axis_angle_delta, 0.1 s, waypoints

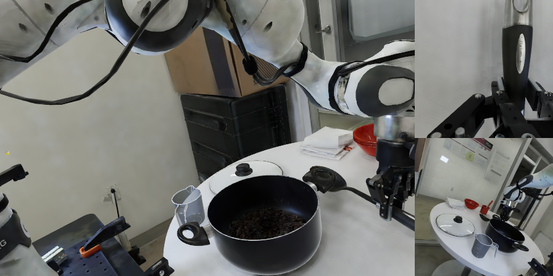R 647 -276 40, -17 3 -98, -94 29 17, 26. Camera 93 -501 469, 52 79 -32, 76 -60 -23

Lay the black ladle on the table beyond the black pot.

position: 0.5 0.1 -2.4; rotation: 0.39 -0.72 -0.58 2.0; gripper: 0.0
